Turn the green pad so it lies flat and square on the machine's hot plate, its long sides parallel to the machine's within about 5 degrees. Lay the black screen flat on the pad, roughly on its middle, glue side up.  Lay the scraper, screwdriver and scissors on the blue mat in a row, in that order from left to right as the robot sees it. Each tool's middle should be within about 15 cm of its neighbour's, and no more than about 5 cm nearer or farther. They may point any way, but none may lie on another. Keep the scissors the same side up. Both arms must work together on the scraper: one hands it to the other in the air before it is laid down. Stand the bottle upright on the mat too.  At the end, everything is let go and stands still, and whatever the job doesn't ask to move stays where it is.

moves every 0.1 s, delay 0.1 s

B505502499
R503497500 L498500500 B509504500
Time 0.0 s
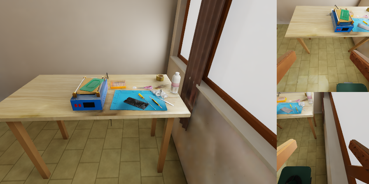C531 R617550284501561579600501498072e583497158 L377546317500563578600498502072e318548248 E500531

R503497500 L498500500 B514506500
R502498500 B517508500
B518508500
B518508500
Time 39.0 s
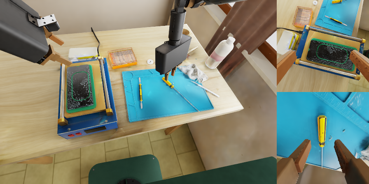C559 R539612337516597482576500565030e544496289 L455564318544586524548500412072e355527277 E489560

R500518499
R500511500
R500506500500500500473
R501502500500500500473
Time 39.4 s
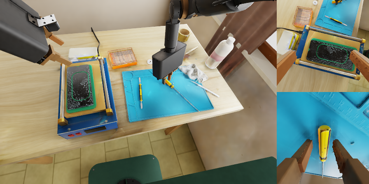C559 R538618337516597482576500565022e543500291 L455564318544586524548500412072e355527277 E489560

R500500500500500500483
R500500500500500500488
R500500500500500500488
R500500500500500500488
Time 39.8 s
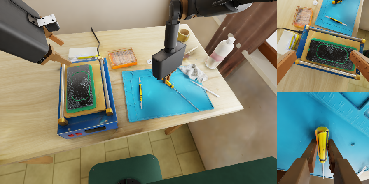C559 R538619337516597482576500565013e543500291 L455564318544586524548500412072e355527277 E489560

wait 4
R500491500
R500483500
R499473501
R499465501
R493471505500509500490
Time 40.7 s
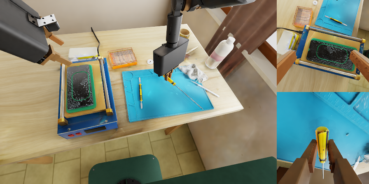C559 R538611337516597481576500565013e543498289 L455564318544586524548500412072e355527277 E489560

R487480508500517500490
R482493512500523500490
R478503513500529500490
R478507513500529500490
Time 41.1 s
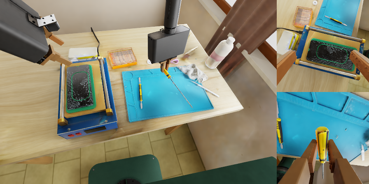C559 R531603341510597478592500540013e544498291 L455564318544586524548500412072e355527277 E489560

R477508513500528500490
R485517509500519500490
R492526506500510500490
R497526502500505500490
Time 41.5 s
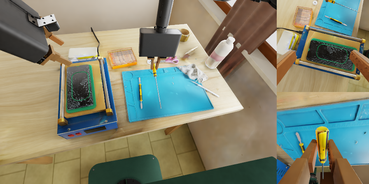C559 R522609345501597475600500506013e544505296 L455564318544586524548500412072e355527277 E489560

R500524499
R500517499
R500511499
R500505500500500500514
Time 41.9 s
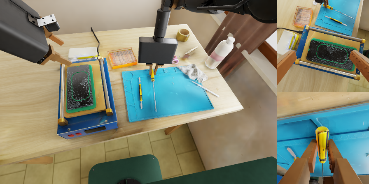C559 R522618346501597476600500502013e543510299 L455564318544586524548500412072e355527277 E489560

R500501500500500500514
R500500500500500500509
hold
hold
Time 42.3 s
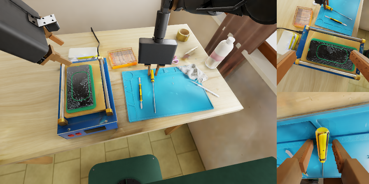C559 R522618346501597476600500502026e544510299 L455564318544586524548500412072e355527277 E489560

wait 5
R500488503
R500477506
R502469510501504499500
R505462514501507499500
R515475519504519498512
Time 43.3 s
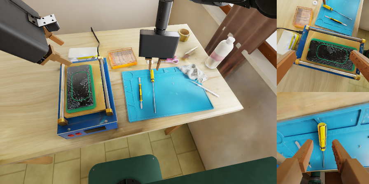C559 R523608349500597475600499499026e545507299 L455564318544586524548500412072e355527277 E489560

R525490523506531497512
R528493522505533496513
R528493522506533496509
R528494521506533496513
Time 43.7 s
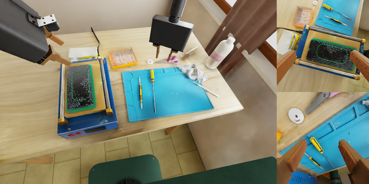C559 R534602359497599485586495449046e549503299 L455564318544586524548500412072e355527277 E489560

R528493521505533496510
R528493522506533496512
R528493522506533496509
R525499518505528497510
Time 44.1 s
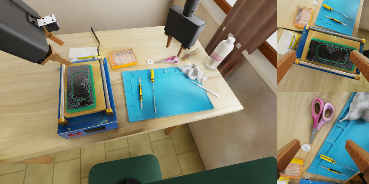C559 R545600368498600494554497416064e551501299 L455564318544586524548500412072e355527277 E489560

R521506515504524497507
R511516508502513498500
R503524502
R500519499
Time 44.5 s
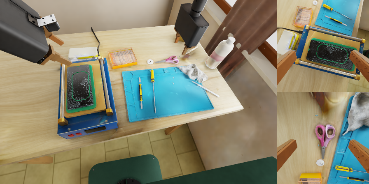C559 R553603374501600501528501404072e552503300 L455564318544586524548500412072e355527277 E489560

R500512499
R500506499
hold
hold
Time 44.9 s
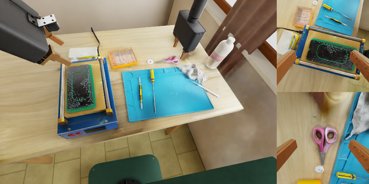C559 R553608373501600501528500404072e551505302 L455564318544586524548500412072e355527277 E489560

hold
R498510498499502501500
R496521496499503501500
R497524496500502500493
R498523498500501500493
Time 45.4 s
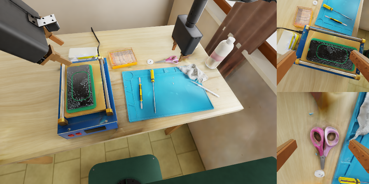C559 R553613373500600500525500403070e551507303 L455564318544586524548500412072e355527277 E489560

R499516499
R500510499
R500505499500500500460
R500501499500500500460
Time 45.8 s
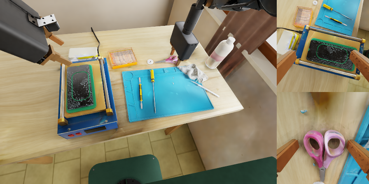C559 R552620372500600500525500403056e550510304 L455564318544586524548500412072e355527277 E489560

R500500500500500500460
R500500500500500500460
R500500500500500500460
R500500500500500500460
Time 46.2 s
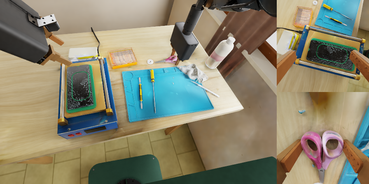C559 R552620372500600500524500403052e550510304 L455564318544586524548500412072e355527277 E489560

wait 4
R500491500
R500482500
R499470500
R499461500500499500490
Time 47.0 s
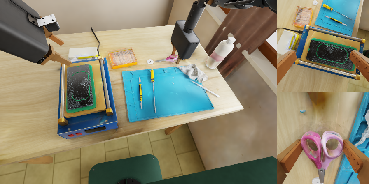C559 R552615371499600499524499403052e550508303 L455564318544586524548500412072e355527277 E489560

R496470492501488500490
R493482482501478500490
R490493474500472500490
R489500472500469500490
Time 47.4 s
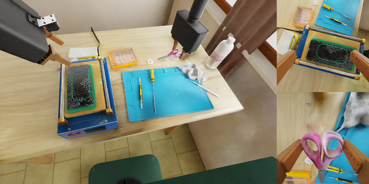C559 R549604365500600500553500415052e549499295 L455564318544586524548500412072e355527277 E489560

R487502470499469500490
R488502470500468500490
R488502471500468501490
R488502471500468500490
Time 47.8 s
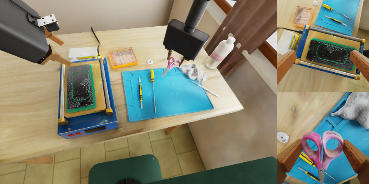C559 R544605354499600499584500446052e547493288 L455564318544586524548500412072e355527277 E489560

R488502471500468500490
R488501470500469500490
R491511477500477500490
R494520485500484500490
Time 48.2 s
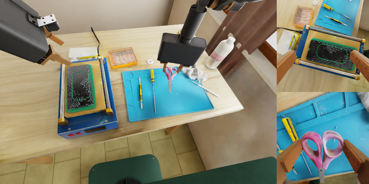C559 R538607341499600500600501495052e547488282 L455564318544586524548500412072e355527277 E489560

R497525492499492500490
R499527497
R500520499
R500512499
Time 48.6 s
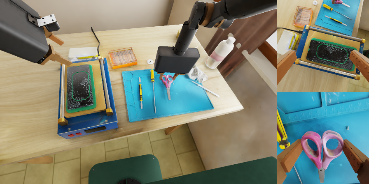C559 R538618339500600499600500502052e546490284 L455564318544586524548500412072e355527277 E489560

R501506500500500500515
R500501500500500500515
R500500500500500500511
hold
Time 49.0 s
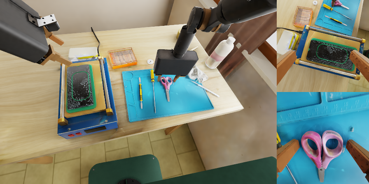C559 R538619339500600499600500502065e546491285 L455564318544586524548500412072e355527277 E489560

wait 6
R500489500
R500478500
R505466504501501500500
R510458506502503500500
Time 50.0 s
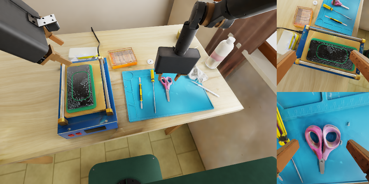C559 R538613338500600498600500502065e547489282 L455564318544586524548499412072e355527277 E489560

R523459513504507500500
R534463518504509500500
R539464519504510499500
R540465520505511499500
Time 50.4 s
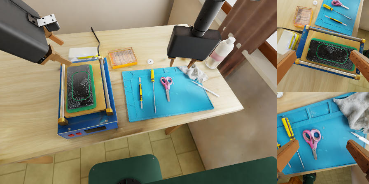C559 R549596344501600504600499492065e552481276 L455564318544586524548499412072e355527277 E489560

R540465520505511500505
R541465520505511500505
R542467520505511499500
R541469520504510499500
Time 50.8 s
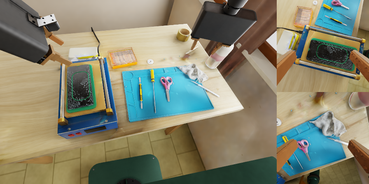C559 R567582352503599510597499475070e559476275 L455564318544586524548499412072e355527277 E489560

R543478521503508500500
R546487522503506500500
R544496521502503500500
R540502519
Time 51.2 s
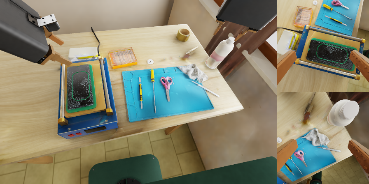C559 R588573362505599515594501465070e569474279 L455564318544586524548499412072e355527277 E489560

R530504514
R522504510
R511502504
R503500501
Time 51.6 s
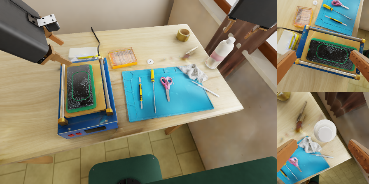C559 R598574366504599515593501464070e576475285 L455564318544586524548499412072e355527277 E489560

hold
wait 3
R500510499500501499500
R500520498
R501529499
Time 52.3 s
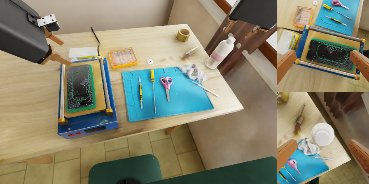C559 R599578366506599515593500463070e576476287 L455564318544586524548499412072e355527277 E489560

R501533501
R501530502
R502525502
R501518501
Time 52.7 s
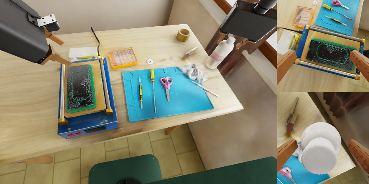C559 R600589367506599515593500464070e576479291 L455564318544586524548499412072e355527277 E489560

R500512501
R500506501500501500460
R500502500500501500460
R500500500500500500460
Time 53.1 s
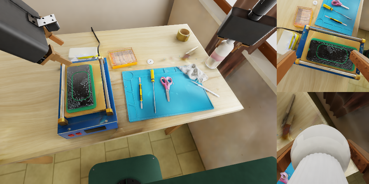C559 R600593368506599515593500463059e576481294 L455564318544586524548499412072e355527277 E489560

R501500500500500500460
R500500500500500500460
R500500500500500500460
hold
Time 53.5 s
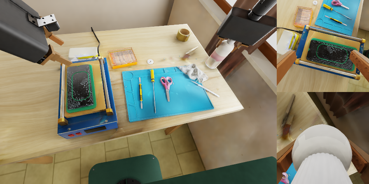C559 R600593368506599515593500463057e576481293 L455564318544586524548499412072e355527277 E489560

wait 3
R500490500
R500481500
R498471498
R497463495
R485475479
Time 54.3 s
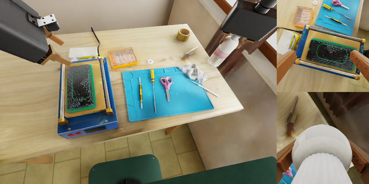C559 R599585366505599514593500463057e575478289 L455564318544586524548499412072e355527277 E489560

R475490464
R469497457
R468499456
R468500454
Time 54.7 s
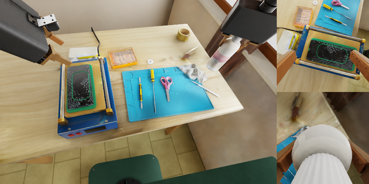C559 R589580351506599514593500463057e567473274 L455564318544586524548499412072e355527277 E489560

R469499454
R469499454
R469500455
R477511467
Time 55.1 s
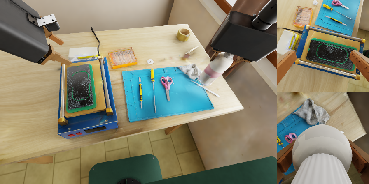C559 R572580328506599514593500463057e557471255 L455564318544586524548499412072e355527277 E489560

R485521478
R493525488
R498526496
R500518499
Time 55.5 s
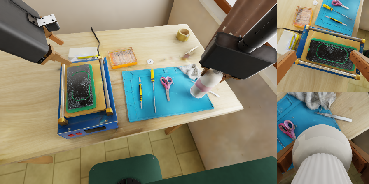C559 R568589323506599515593500463057e553472250 L455564318544586524548500412072e355527277 E489560

R500511499
R500505499499500500516
R500501499499500500516
R500500500500500500512
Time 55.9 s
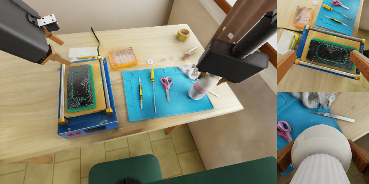C559 R569593323507599515593499463065e552473253 L455564318544586524548500412072e355527277 E489560

hold
hold
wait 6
R499490499
R499480497
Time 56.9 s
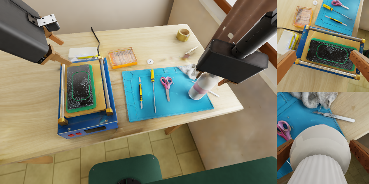C559 R568592322506599513593499463072e552472251 L455564318544586524548499412072e355527277 E489560

R498467496
R497457495
R498455496
R498457496
